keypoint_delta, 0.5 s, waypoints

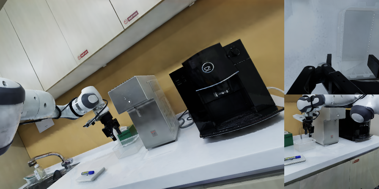R -239 136 861, 6 99 12, 36 -13 92, 67. Camera 273, 2 -3 100, 89 45 0

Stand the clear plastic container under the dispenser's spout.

R502578510498495500486510465
